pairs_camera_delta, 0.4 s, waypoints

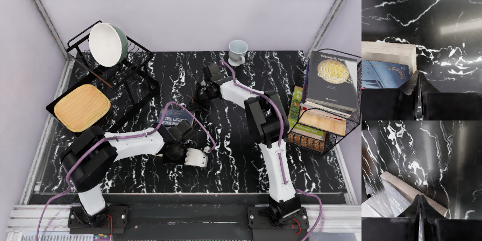R 30 -52 1127, -58 19 79, 77 45 45, 0. L -25 145 1018, 27 41 87, -21 91 -36, 0. Camera 975, -1 -50 -86

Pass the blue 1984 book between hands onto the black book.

R: position x=+22 y=+16 z=+2 rotation rx=-4.5 ry=+0.5 rz=-0.9 | L: position x=+15 y=-9 z=+3 rotation rx=+3.6 ry=-0.2 rz=-2.8
